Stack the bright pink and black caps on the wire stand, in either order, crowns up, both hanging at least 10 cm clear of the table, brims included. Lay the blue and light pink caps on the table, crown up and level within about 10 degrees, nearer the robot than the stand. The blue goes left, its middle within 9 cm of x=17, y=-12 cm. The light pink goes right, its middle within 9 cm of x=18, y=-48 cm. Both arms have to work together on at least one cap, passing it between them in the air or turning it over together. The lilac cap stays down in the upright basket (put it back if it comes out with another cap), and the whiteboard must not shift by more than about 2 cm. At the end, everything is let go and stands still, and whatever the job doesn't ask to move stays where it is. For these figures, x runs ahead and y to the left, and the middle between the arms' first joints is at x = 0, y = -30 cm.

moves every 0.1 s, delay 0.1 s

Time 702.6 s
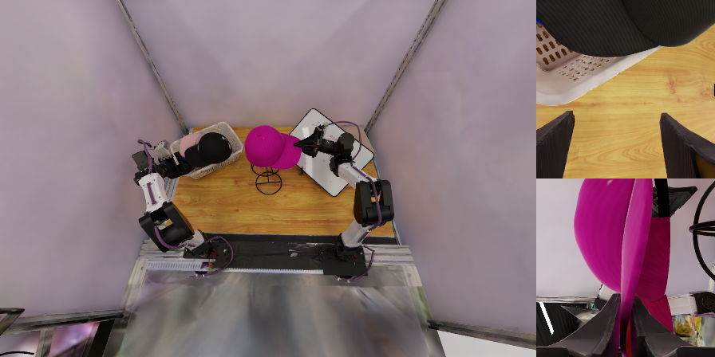C559 R523658387405491531489599496005 L399694385529559575590455500059

L487496510500499493500
L486496511500499493500
L487498508499499493500
R500498500 L490498505498499493500
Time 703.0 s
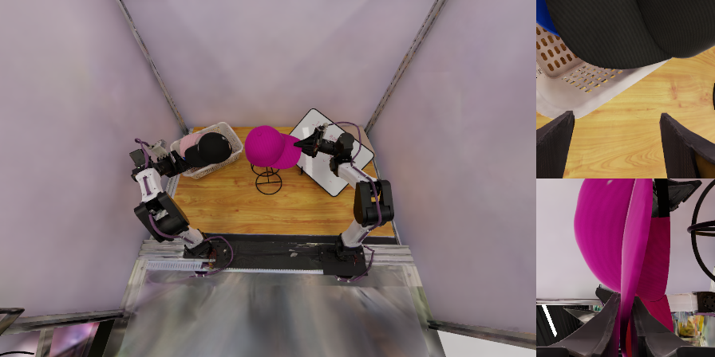C559 R523658387405492531489599494005 L396697388533559574587450501059

R500498499 L492496504499499494500
R500498499 L493495503499499494500
R500498499 L493496502498499494500
R500498498 L493497502498499493500
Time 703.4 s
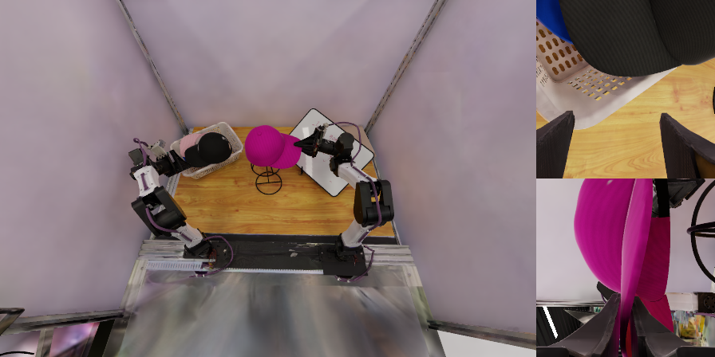C559 R523658388406492532489599494005 L394699390534559573585448503059

R500498499 L494496501498499494500
R500498499 L496494499499499495500
R500498499 L498492498500499496500
R500498499 L498490498500499496500
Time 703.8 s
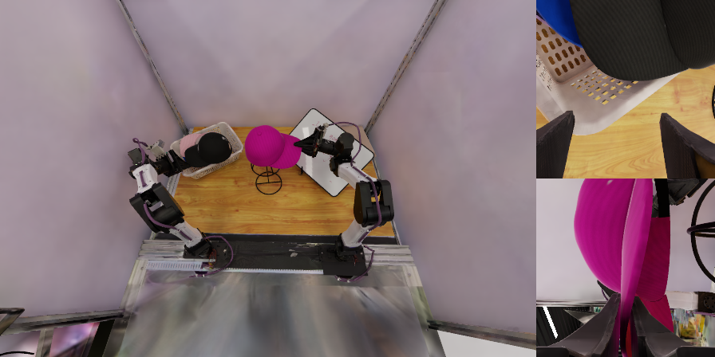C559 R523658388406492532489599494005 L393701391536560572584445504059

R500498499 L498490498500499497500
R500498499 L498490498500499497500
R500498499 L498492498500499497500
R500498499 L500496498
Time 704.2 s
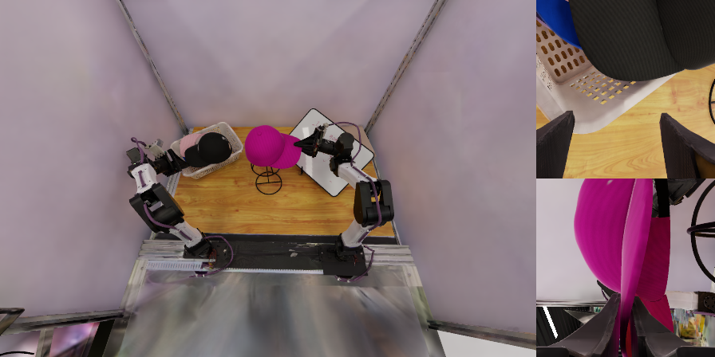C559 R523658388406492532489599494005 L392699391536559572583445504059

R500498499 L501499498
R500498499
R500498499
R500498499
